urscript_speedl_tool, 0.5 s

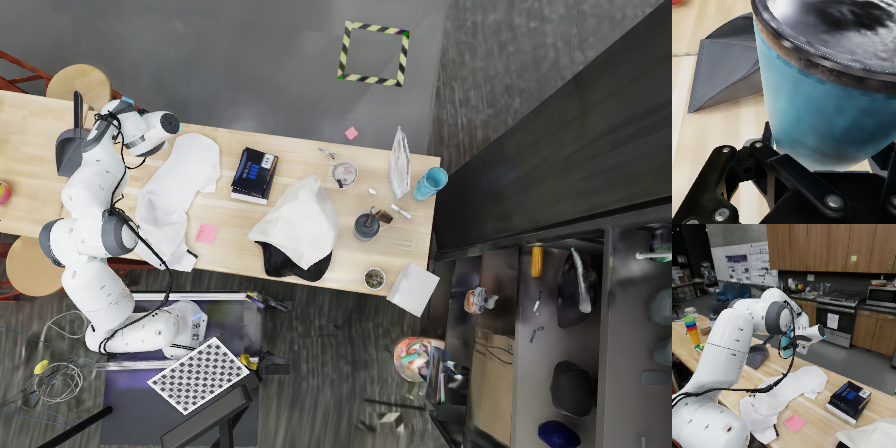R -802 1252 538, -78 59 20, 26 2 96, 80. Camera 1397, -1 99 13, 100 1 0

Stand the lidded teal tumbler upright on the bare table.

speedl(in_tool([0.004, -0.006, 0.007, 0.01, 0.00, -0.01]), a=5)
rq_move(111)
